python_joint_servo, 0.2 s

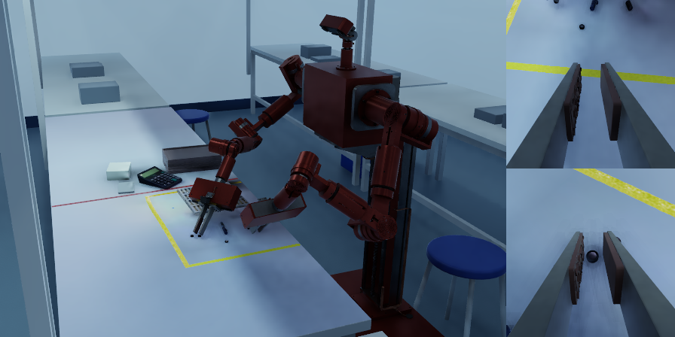R joints 151 -103 -138 -51 31 57 9, 543 64 23, 55 45 -70, 62 -78 -1, 15. L joints -115 -64 100 -107 -73 98 47, 431 296 117, 10 -70 -71, -99 -14 0, 15. Camera 944 1676 839, -32 -88 -34, -94 34 0
right.servo_j([2.627, -1.791, -2.414, -0.887, 0.537, 0.996, 0.153])
right.gripper.move(0.015)
left.servo_j([-2.012, -1.122, 1.745, -1.862, -1.275, 1.703, 0.828])
left.gripper.move(0.015)

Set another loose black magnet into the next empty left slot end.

right.servo_j([2.626, -1.793, -2.415, -0.878, 0.538, 0.990, 0.151])
right.gripper.move(0.014)
